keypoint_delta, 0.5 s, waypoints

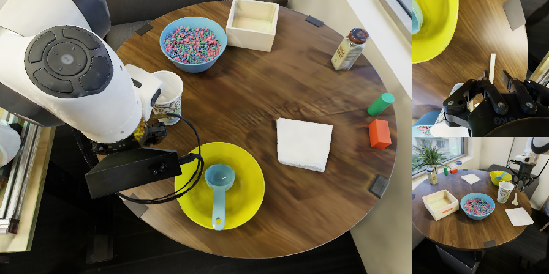R -143 509 235, -7 98 20, -96 -1 -28, 34. Camera 563, 0 89 46, 100 0 0

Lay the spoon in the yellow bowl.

R494538512498500499507501501
